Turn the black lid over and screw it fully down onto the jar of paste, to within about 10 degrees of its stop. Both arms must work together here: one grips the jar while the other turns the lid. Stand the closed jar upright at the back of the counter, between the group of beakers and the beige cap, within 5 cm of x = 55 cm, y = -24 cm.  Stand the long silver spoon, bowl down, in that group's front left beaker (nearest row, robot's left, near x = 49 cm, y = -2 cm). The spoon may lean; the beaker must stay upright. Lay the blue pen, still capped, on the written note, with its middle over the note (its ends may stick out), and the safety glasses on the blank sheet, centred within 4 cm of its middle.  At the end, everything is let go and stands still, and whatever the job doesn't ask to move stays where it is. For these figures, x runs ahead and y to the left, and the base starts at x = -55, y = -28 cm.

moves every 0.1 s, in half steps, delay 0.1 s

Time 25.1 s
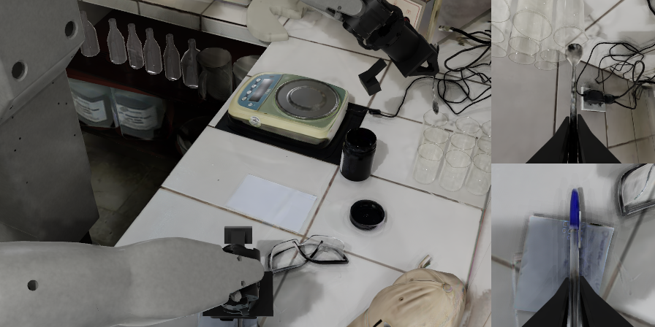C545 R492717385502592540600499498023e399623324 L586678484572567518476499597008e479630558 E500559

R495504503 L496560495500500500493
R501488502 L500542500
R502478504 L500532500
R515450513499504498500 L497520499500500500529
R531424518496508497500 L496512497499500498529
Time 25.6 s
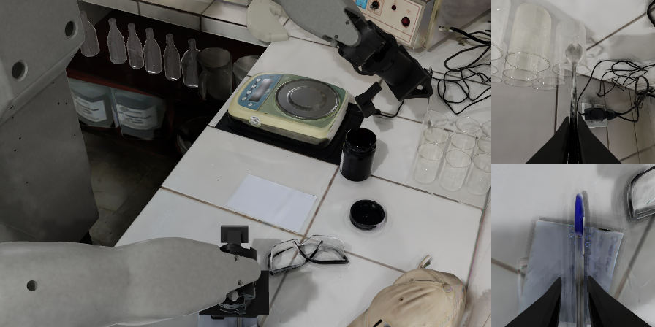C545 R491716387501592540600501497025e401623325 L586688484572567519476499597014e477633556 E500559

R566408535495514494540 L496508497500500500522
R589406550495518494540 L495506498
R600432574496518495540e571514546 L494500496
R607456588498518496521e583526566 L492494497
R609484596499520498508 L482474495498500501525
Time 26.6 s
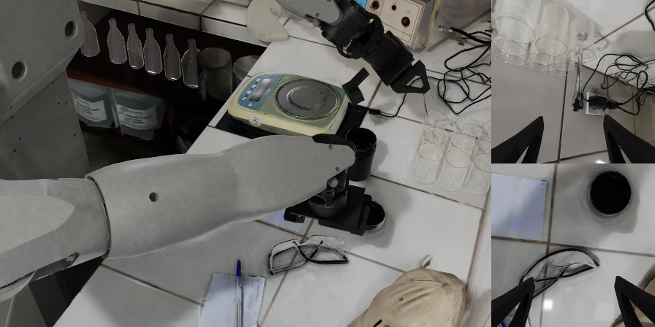C545 R534698415514594532594498465079e430628350 L576674480574566508479512597059e474628565 E500559

R596504583501516502500e577502614 L442490526477508498500
R561502557501510502500 L449488523479508497500
R544522550501506502500e539500570 L447488519476510496500
R523518524 L449488523474508497500
R510506506 L461494521484504499500
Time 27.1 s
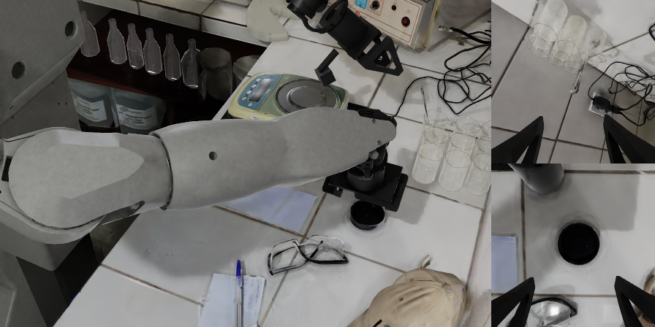C545 R549702427515594531590499457079e442629368 L564670483577562486488535593059e466617581 E500559

R515520513498502501500 L462500523487504500500
R515522513 L460488515479506497500
R507510514 L460490513481506498500
R499508521 L459498525487506500500
R502508508 L460492519481506498500
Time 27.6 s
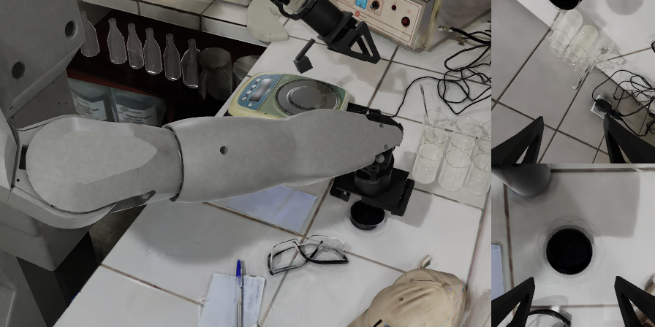C545 R551705428516594530590499457079e444629372 L555668487577557472494550586059e461603591 E500559

R500504504 L467492514486504498500
R499512507 L465498519487504500500
R503508505 L463490516480506496500
R499504507 L469494515488506497500
R498500505 L471500518492504502500
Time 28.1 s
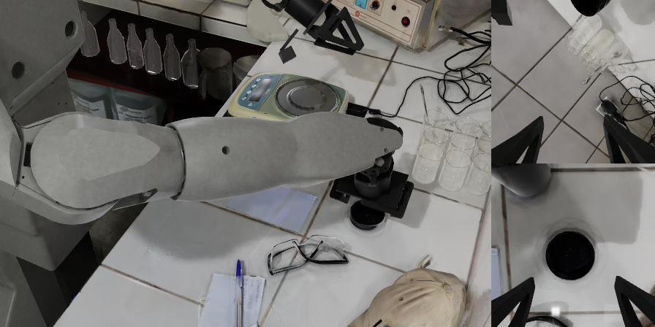C545 R551707429515594530590500456079e444630374 L546665489577549459501563577059e461588597 E500559

R502498504 L475490512486504498500
L480496510493502499500
R500496504 L489506510
L497502504
hold
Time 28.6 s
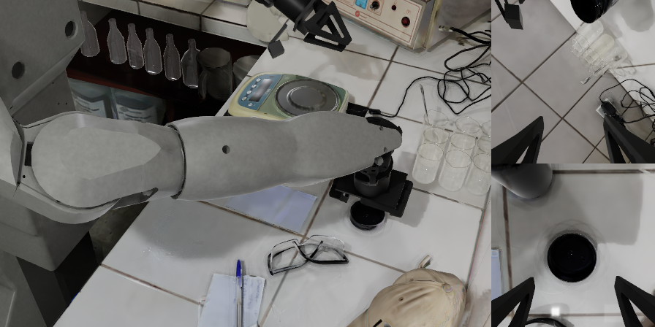C545 R551707429515594530590500457079e444630375 L544664491576546455503568574059e463579598 E500559

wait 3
R501506502
R501516506
R501532515
R500544522
R499542525
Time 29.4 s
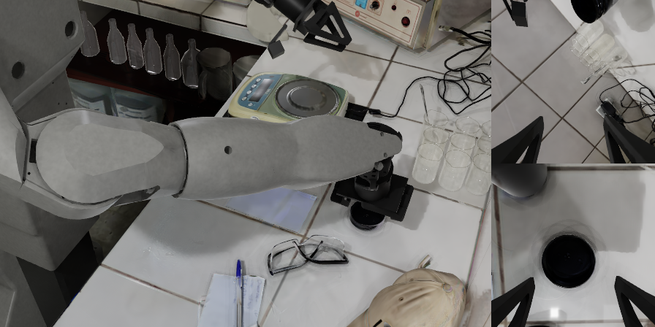C545 R552711430516594530590499456079e445631377 L544664491577546455503568573059e463579598 E500559

R501536524
R502522517
R503514510
R501506506502500499460
R501502502500500500460
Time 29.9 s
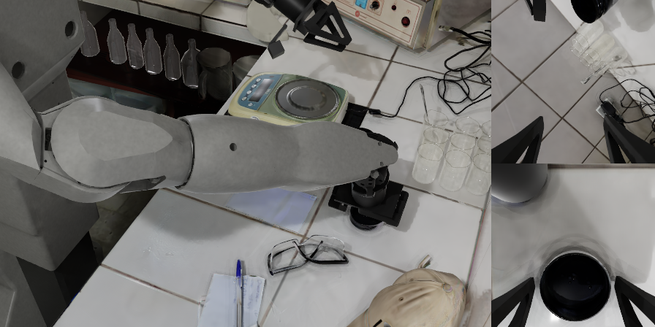C545 R552719434515594530590499457065e446632385 L544664491577546455503568573059e463579598 E500559

R496500502500500500460
R498498501500500500460
R497500499500500500460
R498498501500500500460
R497488499
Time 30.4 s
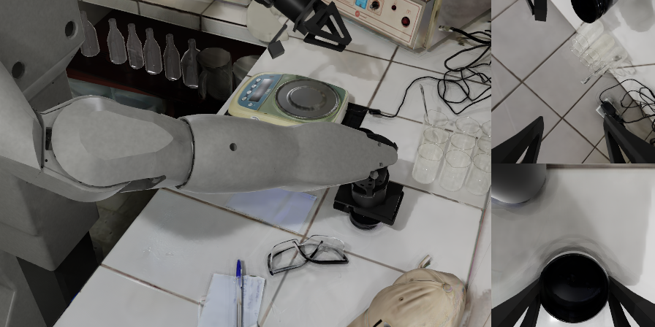C545 R552719434515594530590499457062e446632384 L544664491577546455503568573059e463579598 E500559

R496476497
R492448488
R486426480501502502490
R472408478514500502490 L499496498
R461398479526498503490 L498496496498502501500
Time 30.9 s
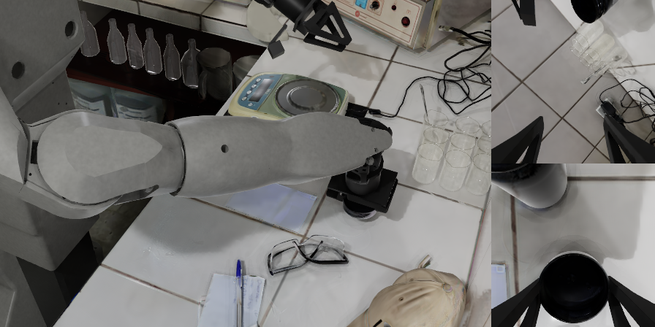C545 R548707435514593535591502458062e442633375 L544664491577546455503568573059e463579598 E500559

R445408478547496510490 L486492476488510512500
R439420480562496514490 L473490458480516523500
R441434480571498513490 L458482436470524535531
R436442487575498513490 L452472419464530540531
R433444495579500511490 L449468409460532542517
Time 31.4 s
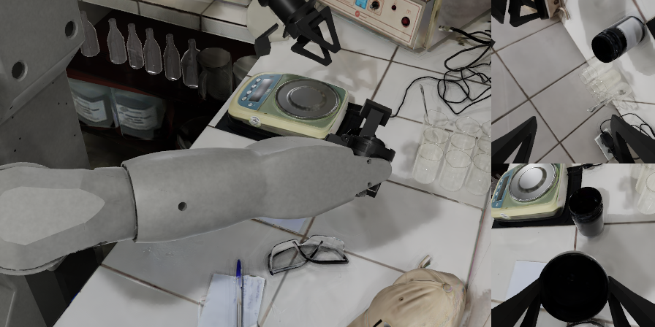C545 R535682432505559580590532471062e429637360 L534663478555551434494582557087e463581597 E500559

R434442496578504509490 L448468407458532542500
R438444501571506504490 L449474413458528542500
R456470501543506501490e442546522 L471482445472518525500
R460466504543506501490e441546531 L477480449476516523500
R471466505536506500490 L480482459481514520500
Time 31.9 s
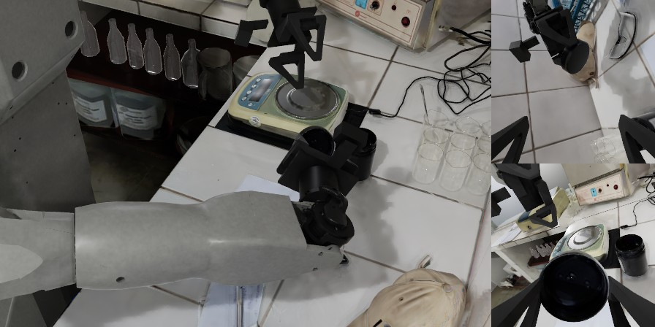C545 R523670431508509599588546489062e412649362 L521659459522540411477591535088e460595595 E500559

R467458509541508498490 L477478449476516523500
R471466505535508499490 L475484457478514519500
R466458503542512500490 L469484446475516526500
R470468501536510500490 L476484456479514521500
R465464506537512498490 L480480454478514519500
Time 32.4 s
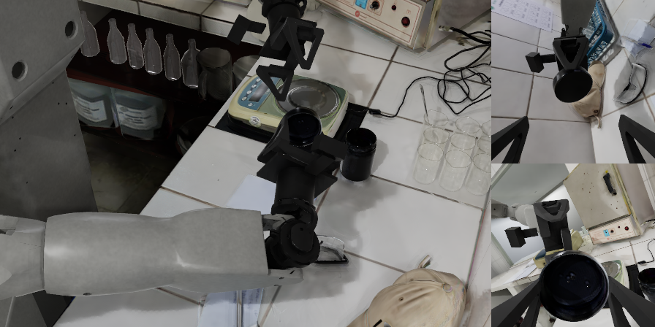C545 R516659431516474595588547497062e401658368 L513656448502525403462590523088e458610590 E500559

R465462506539514499490 L477478453477516522500
R475466503528510498490 L483486466485512514500
R485490510511504499490 L496488482492504506500
R499494503 L500492496
R504488498 L503494501
